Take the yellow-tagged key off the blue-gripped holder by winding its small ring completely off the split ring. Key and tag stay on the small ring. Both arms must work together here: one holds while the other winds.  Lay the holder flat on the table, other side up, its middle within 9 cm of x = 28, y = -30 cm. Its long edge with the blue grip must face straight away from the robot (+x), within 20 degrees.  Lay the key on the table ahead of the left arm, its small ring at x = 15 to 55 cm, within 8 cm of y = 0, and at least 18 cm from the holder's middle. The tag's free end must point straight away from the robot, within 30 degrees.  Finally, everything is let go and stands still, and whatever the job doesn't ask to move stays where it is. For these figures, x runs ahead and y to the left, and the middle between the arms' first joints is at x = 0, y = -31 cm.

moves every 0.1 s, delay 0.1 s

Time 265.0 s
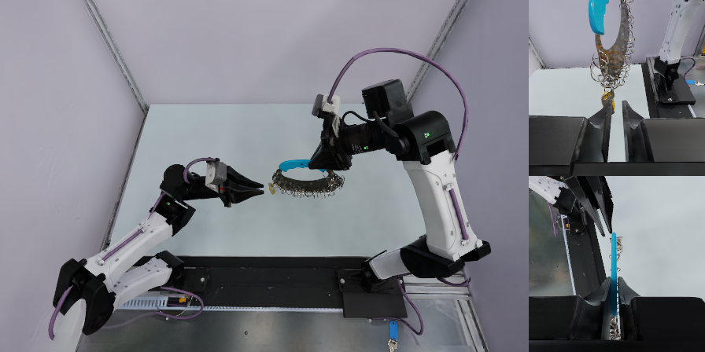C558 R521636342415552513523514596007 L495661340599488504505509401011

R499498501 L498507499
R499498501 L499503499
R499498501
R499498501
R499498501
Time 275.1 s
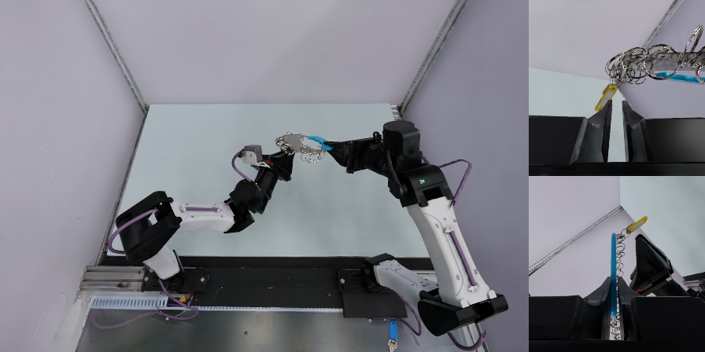C558 R537647363452549573495581442007 L514665375540473588570447452011

R500501502505503513495 L497493502503498505500
R500502501504503513495 L497493503503498505500
R501502501504503513495 L497492503504497505500
R501501501505502513495 L497492504504497505500
R500499502504502511495 L498493504503498504500
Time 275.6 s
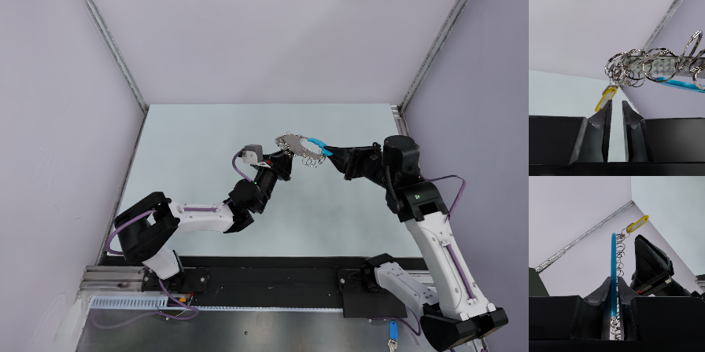C558 R537650362449539577484583447007 L513665375539473588572451452011

R500497503502501508495 L498493504503498503500
R499494504501501506495 L499493504503498502500
R499495504501500505495 L499492504503499501500
R499498503500500504495 L499492503
R500499503500500503495 L499492503
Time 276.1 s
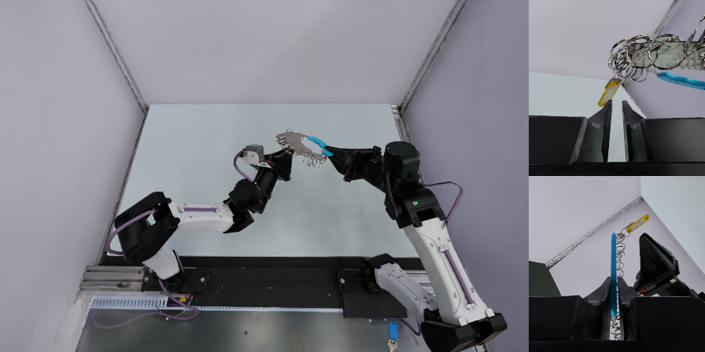C558 R537650362448534579479584450007 L513665375540473588574453452011

R500501502 L499492503
R500502502 L499492502
R500503501 L500495501
L500497500
hold
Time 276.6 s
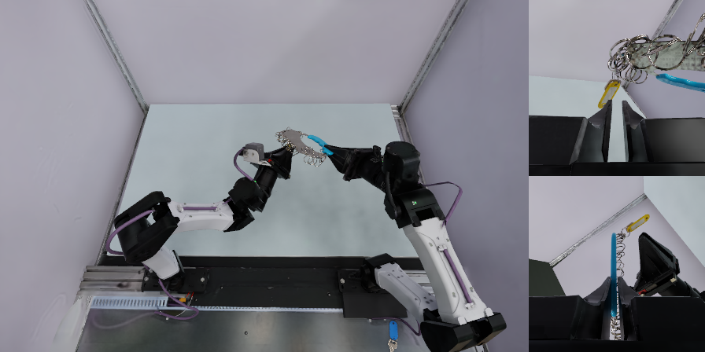C558 R537649363447532579477583450007 L513664376539472587575455452011

hold
hold
hold
hold
hold
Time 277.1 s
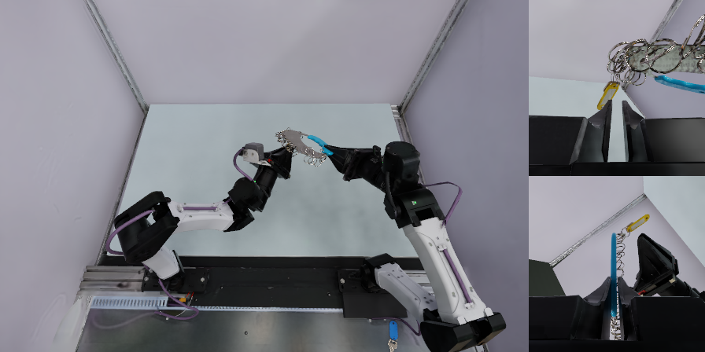C558 R537649363447532578477583450007 L513663376539471587574454451011

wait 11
L500500501499498501500
L501499503499497501500
L501498504499496502500
L500501504499495503500
L501506504498494505500
L501509504498494506500
L502510505498493507500
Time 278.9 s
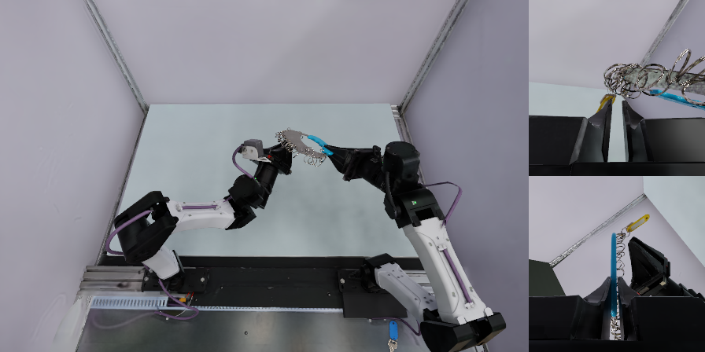C558 R537649363447532578477583450007 L512658377535468588575453453011

L503513506498493507500
L504515506497493508500
L505516505497494508500
L505515503497495507500
L505516501497497507500
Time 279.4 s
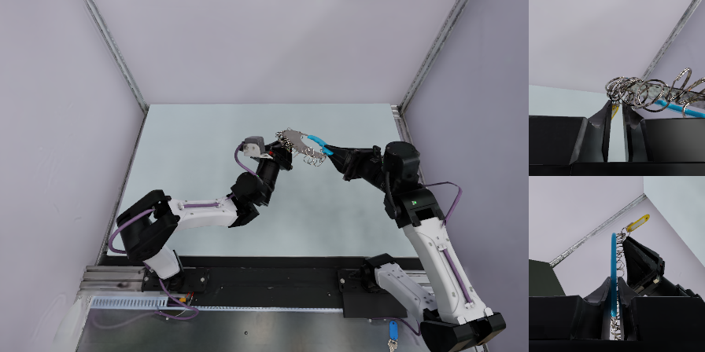C558 R537649363447532579477583450007 L512657379530468590578453458011

L505518501497498507500
L506518500497498507500
L506518500497499507500
L505517500497499506500
L503511500498499504500
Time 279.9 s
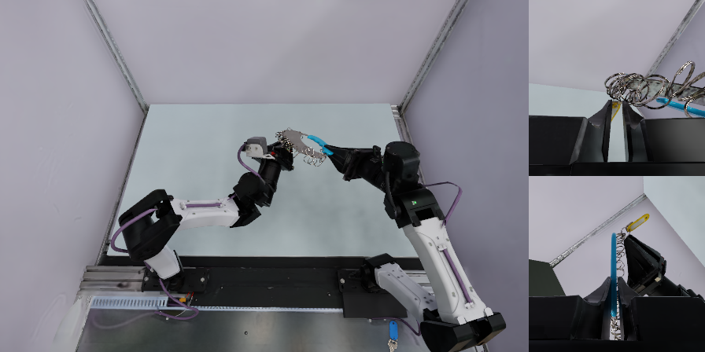C558 R537649363447532579477583450007 L512659379529470591580455460011

L500505500
hold
hold
hold
L501500501
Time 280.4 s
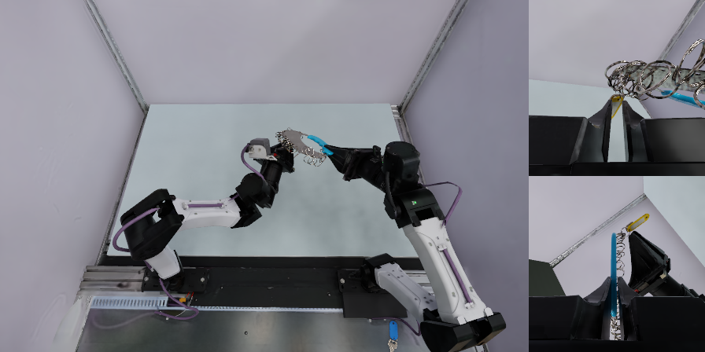C558 R537649363447532579477583450007 L513661379529472592582457462011

L502500502
L503501502
L503500503
L503497503
L503495503
L502494503
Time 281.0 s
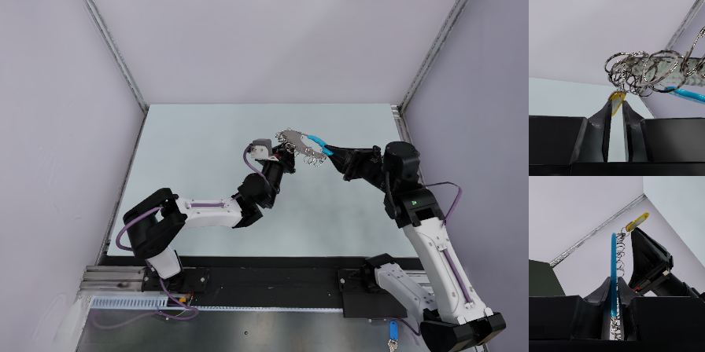C558 R537650363447533578477583450007 L514662380529474592582458462011

L501495502
L500495502
L501495501
L501495501
L501495500
L500496500
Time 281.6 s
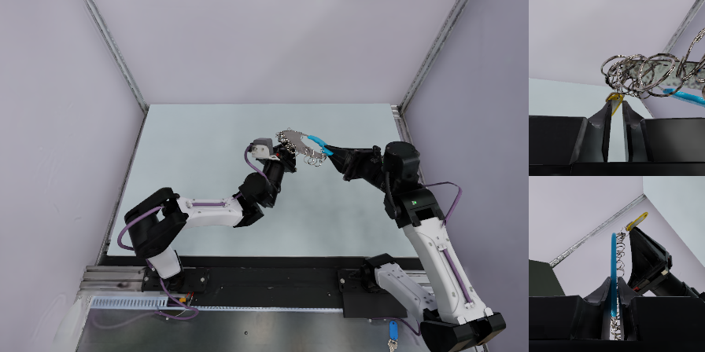C558 R537650363447533578477583450007 L514662380529473592582458462011

L501497500
L501497499
L501497499
L501498499
hold
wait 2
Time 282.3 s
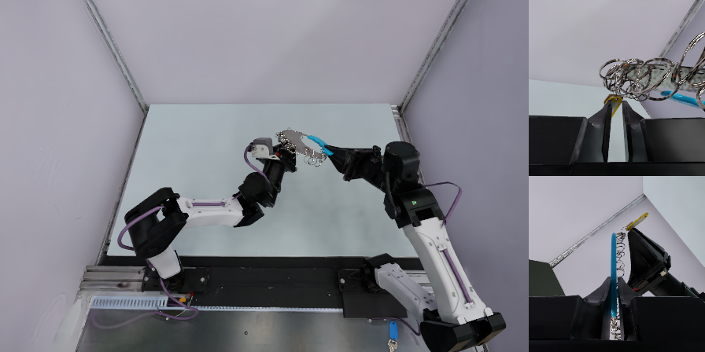C558 R537650363447533578477583450007 L514661380529472592582457461011

hold
hold
L499499500
hold
L499498500
L499498500
L499498500
hold
hold
L499498500
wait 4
L499498500
L498498500
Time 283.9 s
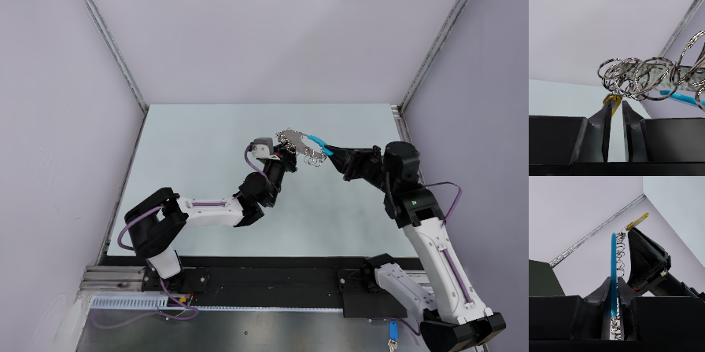C558 R537650363447533578477583450007 L515661380530473592582458461011

L498497500
L498497499
L498498500
hold
hold
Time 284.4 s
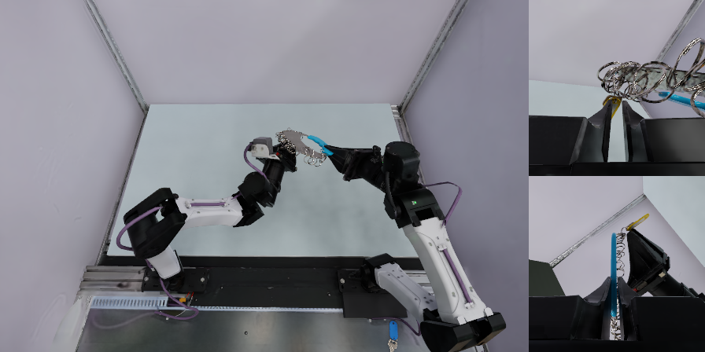C558 R537650363447533578477583450007 L515661380530472591581457461011

hold
hold
L500501500500500500489
L500501500500500500489
L500501500500500500494
hold
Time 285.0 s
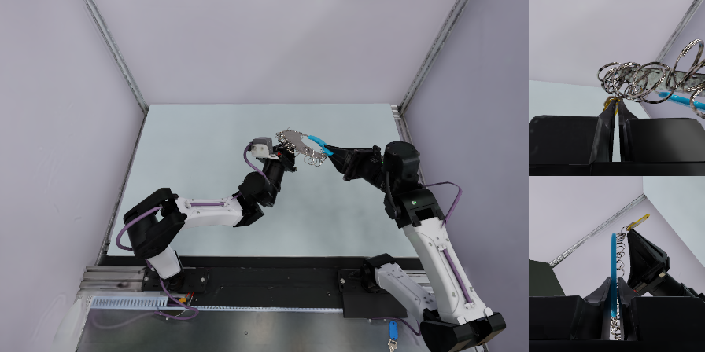C558 R537650363447533578477583450007 L515661380530472591581457461002

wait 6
R502498503502495496495 L499501501501504502498
R504496506504491491495 L499501501501508504498
R505493508507486487495 L498501501501511505498
R502489505509482486495 L498502499501512506498
R499489501511480485495 L500505498500513507498
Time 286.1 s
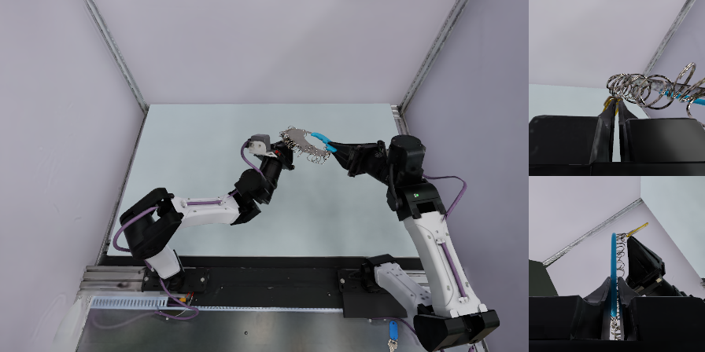C558 R540649366447534577485586451007 L514659381535471589580459456002

R498491498511478485495 L503508498500514508498
R498490497512479485495 L503507497501515508498
R497490498511478485495 L503507497501515507498
R497492497511478485495 L502507497501514507498
R497493496511478485495 L502508497501514507498
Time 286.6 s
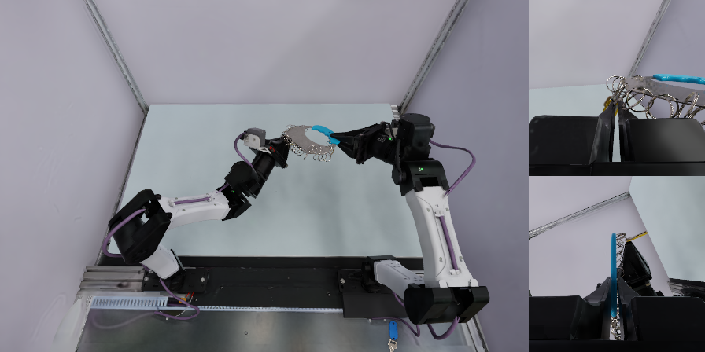C558 R541647371440536571507591460007 L513659382548472583575464445002

R497494495512479486495 L502507497501513507498
R496495495512479487495 L501506497501512507498
R496495494511479487495 L501505497501512507498
R496495494511479488495 L501504497502511506498
R496495494511480488495 L501503497502511506498
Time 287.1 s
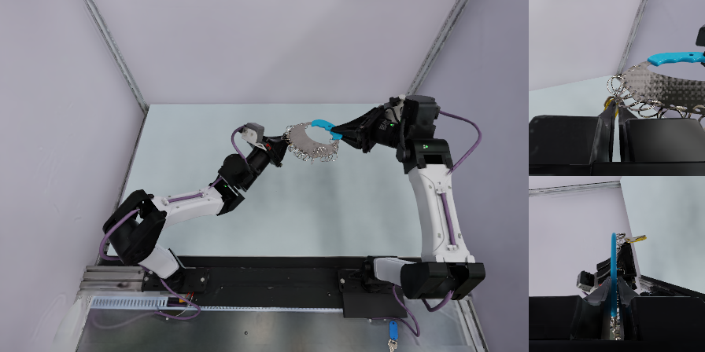C558 R542644375432538563532592479007 L513660383562475574568471433002

R496495493512480489495 L501502497503510505498
R496495492512481489495 L501501497503509505498
R496494492513481489495 L500500497504508505498
R496495492512482490495 L501499498504508505498
R496494493513483490495 L500498498504507506498
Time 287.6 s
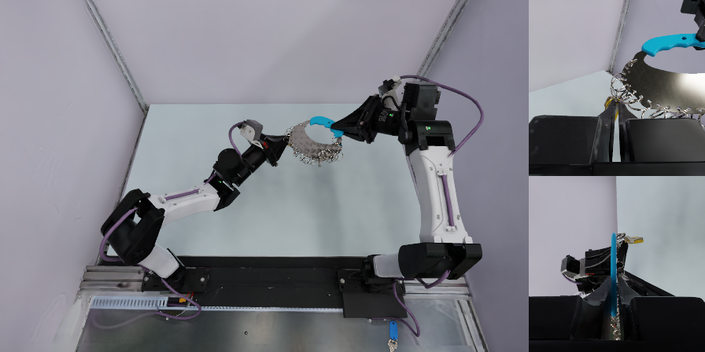C558 R541642376427540556548588500007 L513661383571476566561475425002

R496494493513484490495 L500497499505506506498
R496494493514484490495 L500497500505505506498
R495493494516485489495 L500495502506503506498
R495494494517485489495 L499495503506502506498
R496495494513489492495 L499496503505501505498
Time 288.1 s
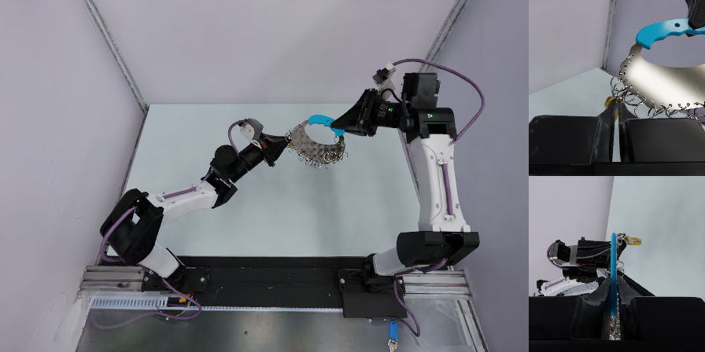C558 R541641376423541550555582518007 L513661382577477559556480419002

R497497494509492494495 L498496503504500503498
R498499494505494497495 L498496504503499502498
R498499495503496498495 L498495504502498502498
R498499496502496498495 L497495505502498501498
R498499496501497499495 L497495505502498501498
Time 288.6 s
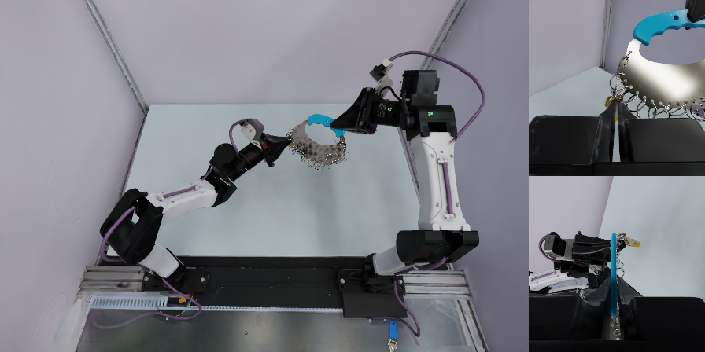C558 R540640376422540548558576530007 L514661381580478556554484417002

R498499496501497499495 L497495504
R498500495 L498496503
R499501496 L498497503
R499501496 L497497503
R499501497 L497497503
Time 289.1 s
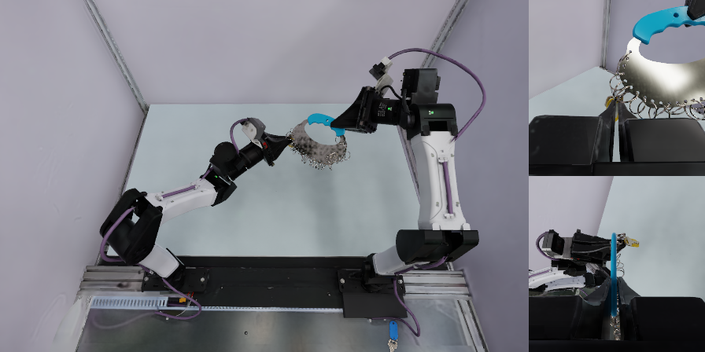C558 R540639376422540548558574533007 L514661382580479556554486417002

R499501497 L497497503
R499501497 L497497502
R500502497 L497497503
R499501497 L497497503
R500501498 L498497502
R499501498 L498497502
R500501498 L498498502
R499501498 L498498502
R500501498 L498497502
R499501498 L498497502
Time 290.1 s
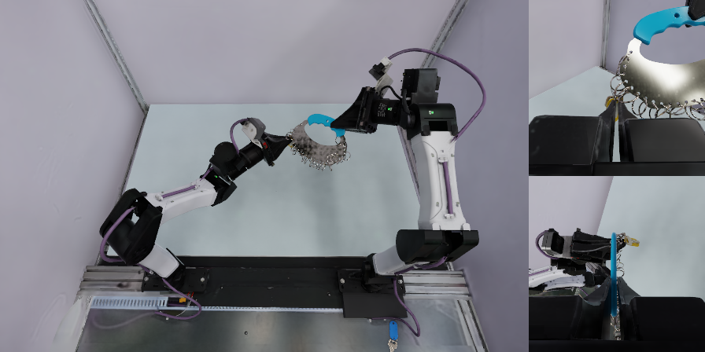C558 R540639376422540548558574534007 L514661382581479555554486417002

L498497502
L498497502
L498498502
L498498502
L499498502
L499499502
L499499501
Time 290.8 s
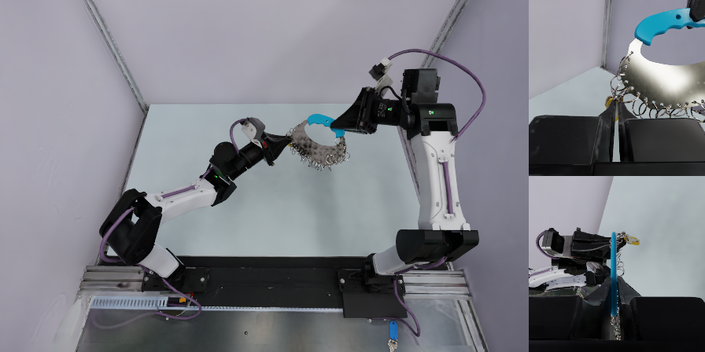C558 R540640375422540547558575533007 L514661382580479556554486417002

hold
hold
hold
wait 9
R501499501504498497495 L500500500501501501498
R500498501508496495495 L500499501502501502498
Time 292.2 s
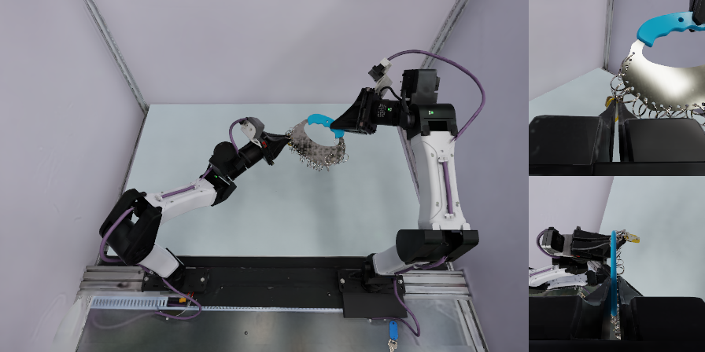C558 R540640375421540546557575532007 L513660382579478557555486418002

R499497501512494492495 L500499502503501503498
R499496501514492490495 L500498503504501504498
R499495501516492489495 L500498503504501504498
R500496501516492489495 L500498503504501505498
R500499502515493489495 L500501503504501506499
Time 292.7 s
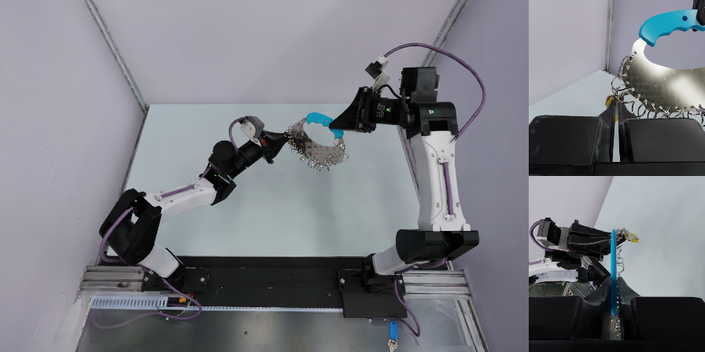C558 R539638374420540545559567545007 L513659383579477557556489418002

R501499502515494489495 L501502503504501507499
R501499503516494489495 L502503502504501507499
R502498503517495489495 L503504501503501507499
R502497503517495488495 L503504500503501508499
R502496502518496488495 L504503500503501508499
